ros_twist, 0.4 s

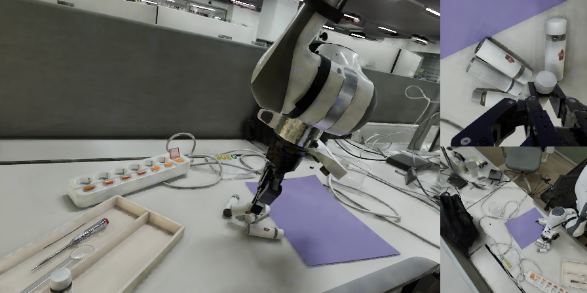R 440 -18 60, 11 17 -98, -80 59 2, 22. Camera 75 327 366, 80 -49 -36, -45 -87 18

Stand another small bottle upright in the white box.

twist: {linear: {x: -0.013, y: 0.111, z: 0.086}, angular: {x: -0.04, y: 0.46, z: -0.51}}
gripper: {position: 0.000}
